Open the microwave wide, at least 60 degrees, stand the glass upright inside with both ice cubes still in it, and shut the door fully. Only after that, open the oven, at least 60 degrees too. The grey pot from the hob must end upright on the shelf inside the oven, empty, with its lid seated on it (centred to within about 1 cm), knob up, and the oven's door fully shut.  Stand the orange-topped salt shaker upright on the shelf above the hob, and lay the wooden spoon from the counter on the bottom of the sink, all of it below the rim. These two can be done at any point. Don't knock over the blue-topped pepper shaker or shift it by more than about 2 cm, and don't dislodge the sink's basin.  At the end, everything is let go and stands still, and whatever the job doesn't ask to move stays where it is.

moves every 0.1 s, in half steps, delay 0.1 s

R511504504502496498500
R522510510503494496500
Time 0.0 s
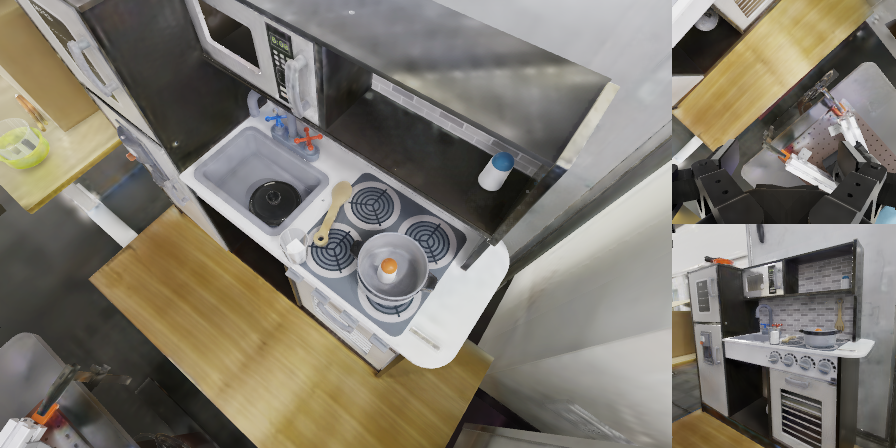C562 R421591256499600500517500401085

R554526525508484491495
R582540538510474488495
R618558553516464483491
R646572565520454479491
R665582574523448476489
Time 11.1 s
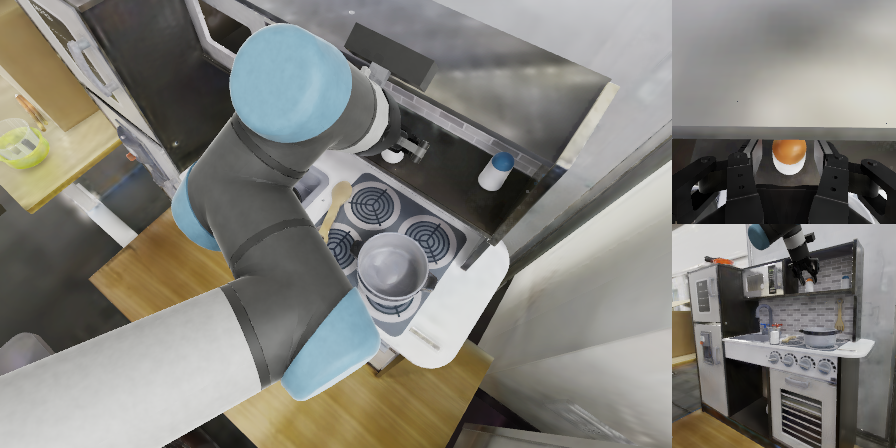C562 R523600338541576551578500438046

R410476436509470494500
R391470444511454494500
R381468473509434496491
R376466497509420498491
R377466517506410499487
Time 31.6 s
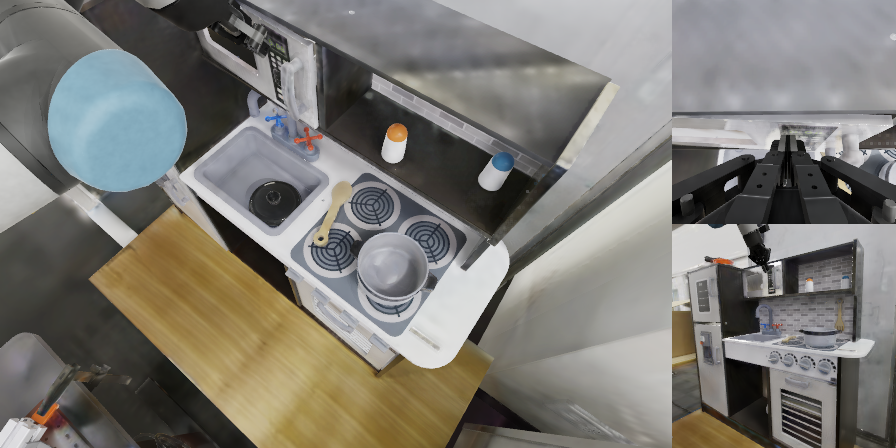C562 R477582361536582544577501437001

R507496503
R504496501
R504496501
R504496501
R502498500
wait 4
R493506493
R485512483
R466540463
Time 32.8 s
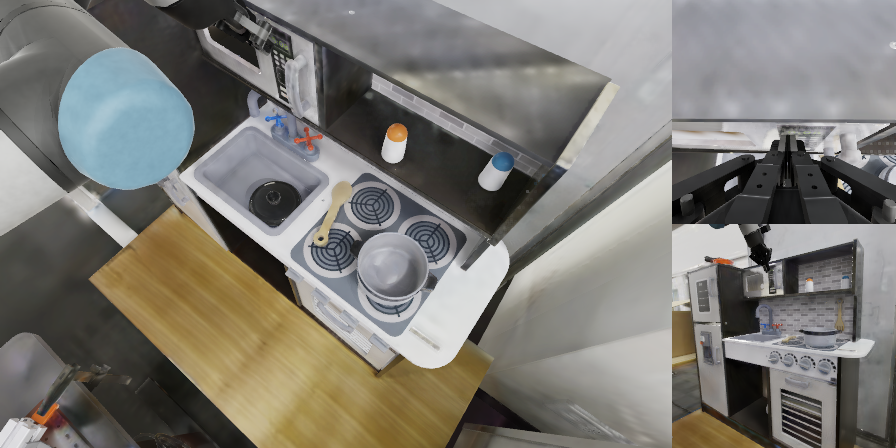C562 R478582362536582545578500437001

R449564445498500502499
R445610447495500503514
R446648453493500505510
R452680464493500507520
R458700474490500508520
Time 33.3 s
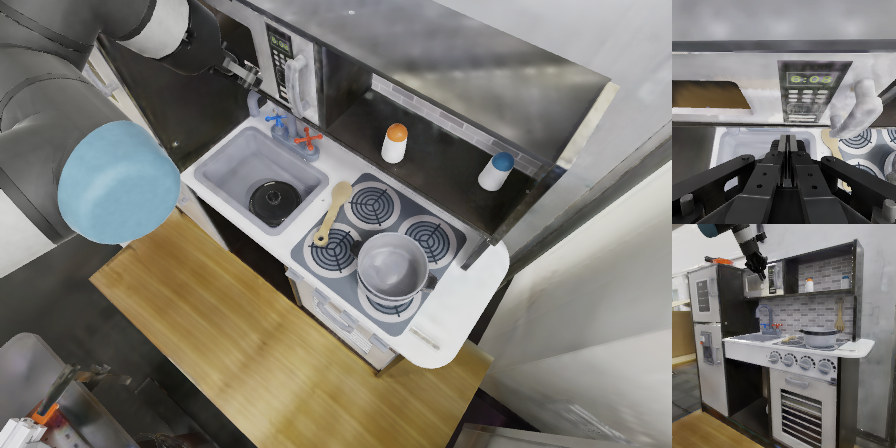C562 R472594356535583544578500437006

R461710480490500508521
R464720485488500510518
R466724487488500510523
R466726487486500510520
R468714488488500508520
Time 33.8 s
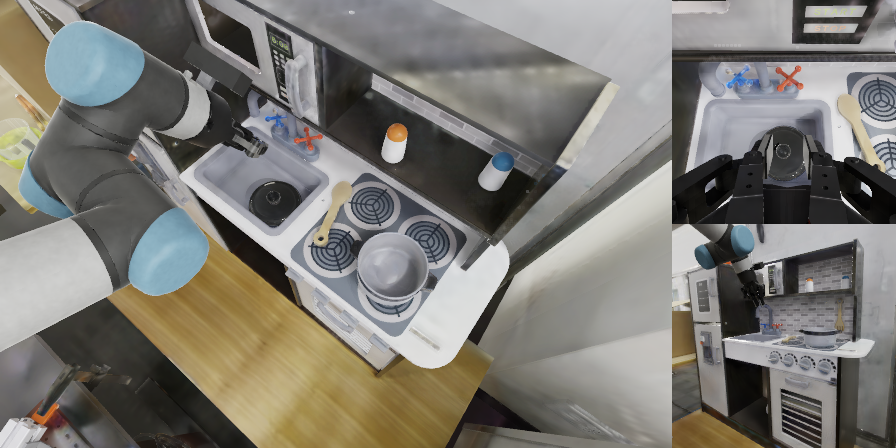C562 R467625353531586540578501438029

R470700488488500508517
R476660489491502506512
R480626490491502504509
R485582493493502503500
R489552494
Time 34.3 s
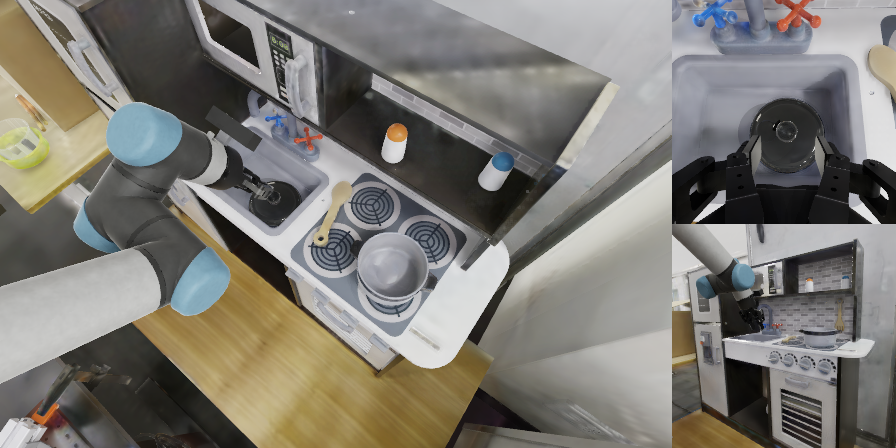C562 R464652352528589536578501438048

R493530497
R494516497
R494510497
R494508497
R496506497
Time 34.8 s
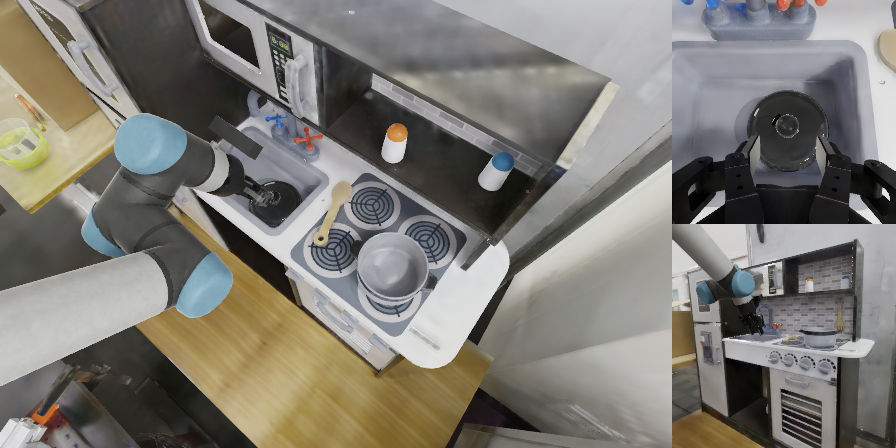C562 R463656352527590535578500437050

R496504497
hold
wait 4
R505508505
R508516510
R515536519
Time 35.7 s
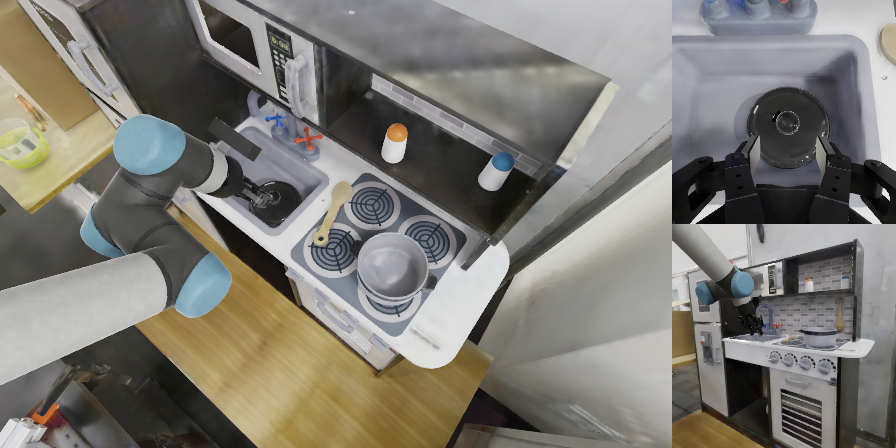C562 R462657351527590534578500437050

R521552527
R527562532
R528566534
R525560531
R519552526
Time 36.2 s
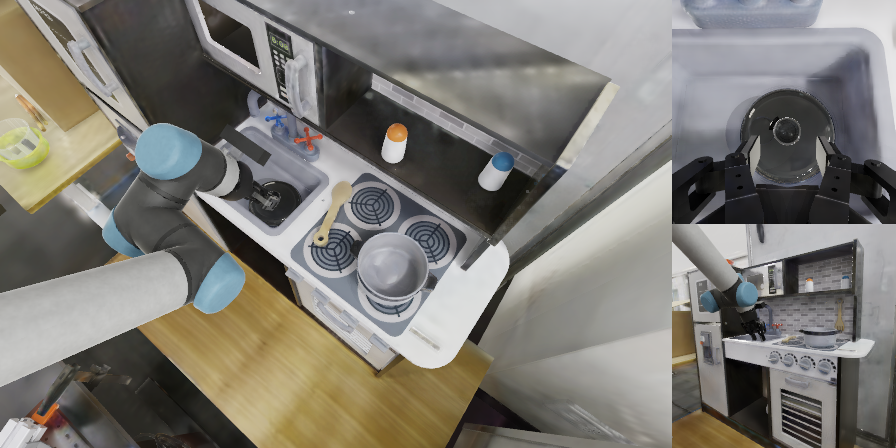C562 R465665355527590533578500437050

R516542521
R513534517
R510522514
R506512509
R505506507502500500460
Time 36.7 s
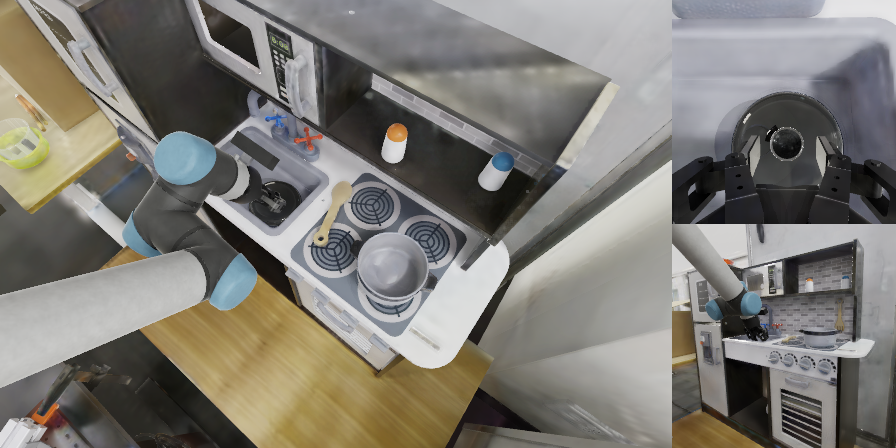C562 R467672357527590533578500437050

R503500505502500500460
R503498505502500500460
R503498505
R503498505502500500462
R502498502502500500471
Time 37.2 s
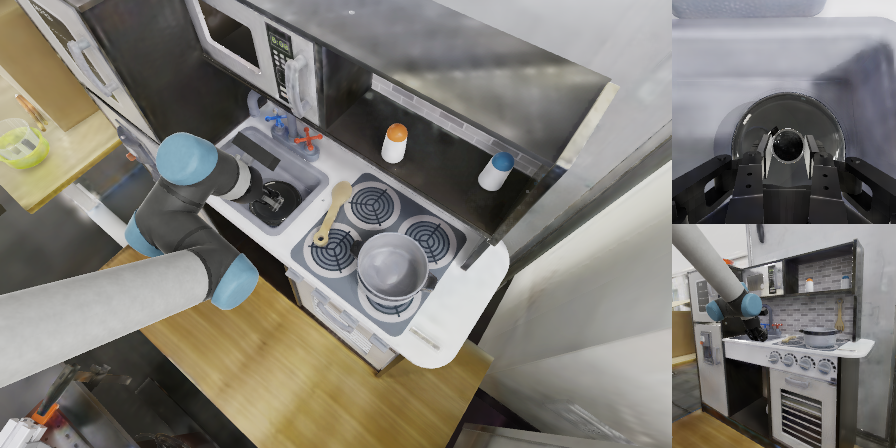C562 R467672358527590534578500437029

R502484502500500500471
R502472500500500500471
R502440498
R502410498
R505378495
